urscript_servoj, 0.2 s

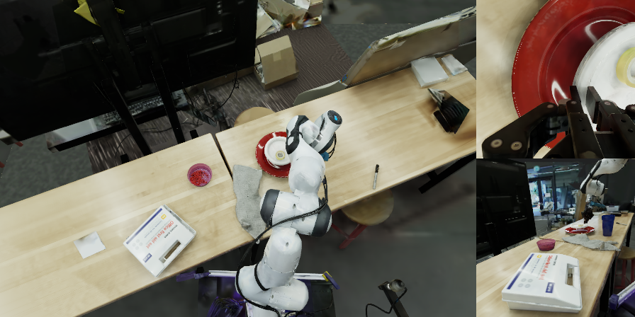R joints -15 24 -6 -100 23 120 -26, 626 -160 77, 7 28 -96, 11 95 29, 14. Camera -83 109 1422, 45 1 -90, 0 -100 -1
servoj([-0.2548, 0.4146, -0.1055, -1.7487, 0.4067, 2.0911, -0.4571])
rq_move(214)

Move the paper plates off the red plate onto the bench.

servoj([-0.2527, 0.4042, -0.1131, -1.7342, 0.3886, 2.0386, -0.4169])
rq_move(255)
